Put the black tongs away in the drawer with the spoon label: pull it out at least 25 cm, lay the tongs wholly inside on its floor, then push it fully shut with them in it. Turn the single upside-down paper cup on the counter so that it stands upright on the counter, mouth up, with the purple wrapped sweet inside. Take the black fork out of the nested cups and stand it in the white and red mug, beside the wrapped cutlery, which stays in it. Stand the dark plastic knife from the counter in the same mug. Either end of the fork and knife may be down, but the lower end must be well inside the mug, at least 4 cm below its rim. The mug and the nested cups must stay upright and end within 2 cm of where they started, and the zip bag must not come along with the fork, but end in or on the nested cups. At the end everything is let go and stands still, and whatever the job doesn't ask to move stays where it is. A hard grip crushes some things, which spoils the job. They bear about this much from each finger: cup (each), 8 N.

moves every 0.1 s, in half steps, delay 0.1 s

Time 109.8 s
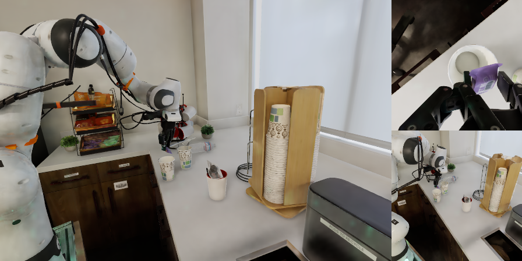C515 R455586482479597509535499594040e417475378

R489494496
R493496498
R496498498
hold
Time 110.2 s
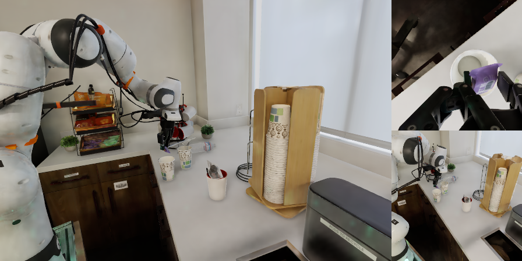C515 R454585482476597508534500594040e417475378

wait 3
R504536499
R504570499
R506600501
R507618502
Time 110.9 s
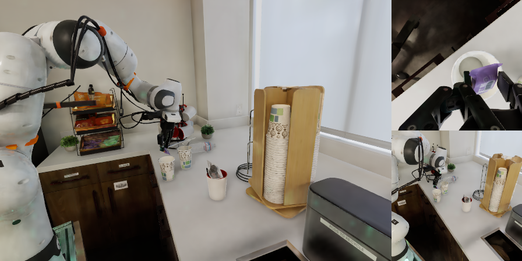C515 R453589482476597507534501594040e418476379

R507610502
R507594502
R507564502
R508544501504500495490
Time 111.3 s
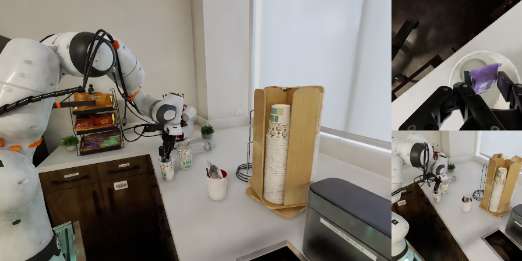C515 R453605482474596507534502594040e423481384

R507524500504500495490
R507512500504500495490
R506508498504500495490
R506506498
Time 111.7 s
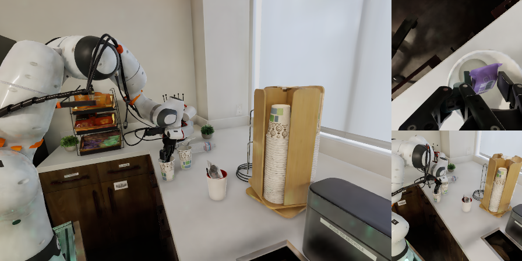C515 R454607482474596507534502594039e424482385

R505508496502502496514
R505508496502502496506
R502508496502500496506
R502504496
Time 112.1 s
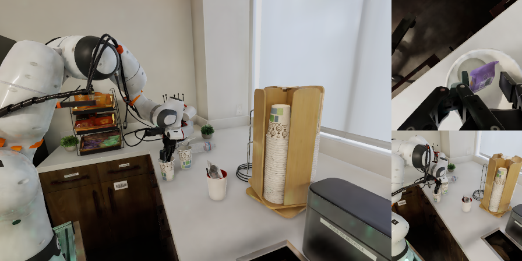C515 R454608482475597509534500594045e424482385

hold
hold
R499496498
R499496498
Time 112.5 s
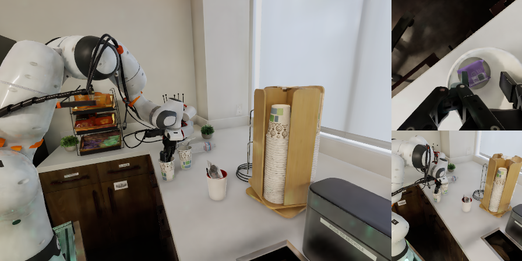C515 R454608482476597509534500594045e424482385

R499496498
hold
hold
hold
hold
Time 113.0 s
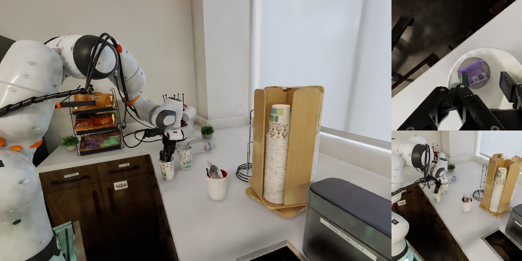C515 R454608482476597509534500594045e423482385

hold
R500452500
R500404500
R499364498
R499338498
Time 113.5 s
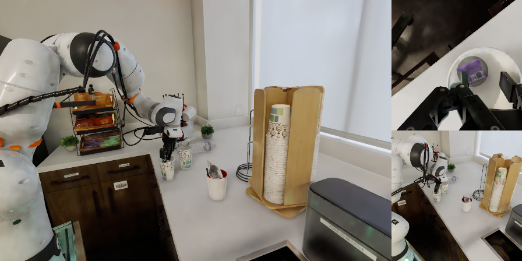C515 R455600482477597509533499594045e421479382

R499350498
R497372500497506502500
R497412500496506505500
R497444502496506505500
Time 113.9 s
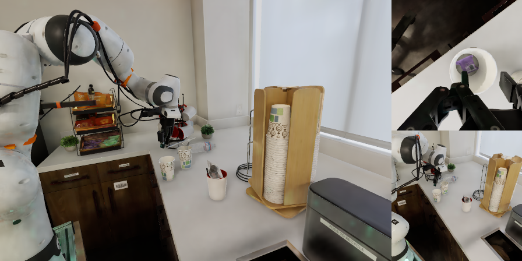C515 R454579481479597510531497595045e415473376

R498474504495506506540
R499492506495506506540
R499498506496508505540
R500500507496508505530
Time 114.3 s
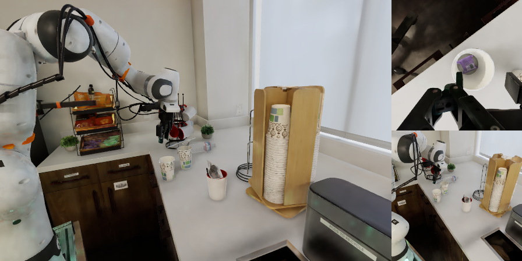C515 R454576481478597509531498595068e414472374

R500500507496506505521
R500500507496506505511
R502500509498506504500
R503500510
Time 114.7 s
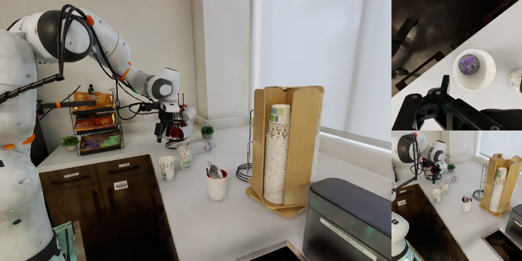C515 R454575481478597509533499594088e414472375

R503502508
R502502506
hold
hold
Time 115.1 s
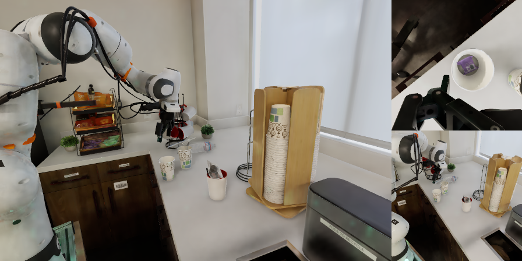C515 R455576482477597509535500594088e415473375

hold
hold
hold
hold
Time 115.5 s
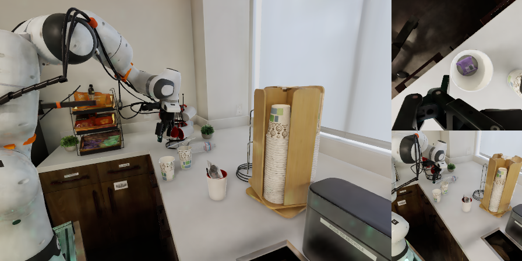C515 R454576482477597509535500594088e415473376

hold
hold
hold
hold
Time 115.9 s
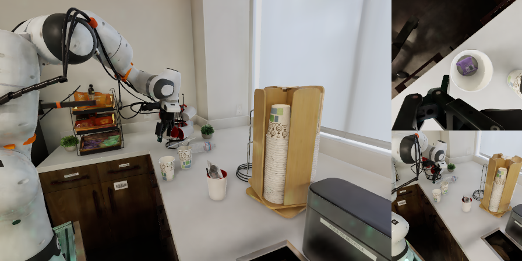C515 R454576482477597509535500594088e415473376

hold
hold
hold
hold
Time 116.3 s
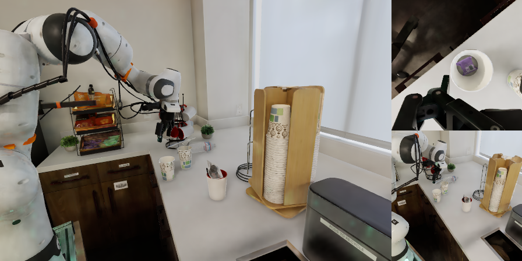C515 R454576482477597509535500594088e415473376

hold
hold
hold
hold
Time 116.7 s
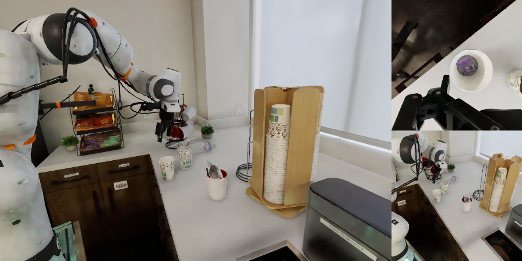C515 R454576482477597509535500594088e415473376

done
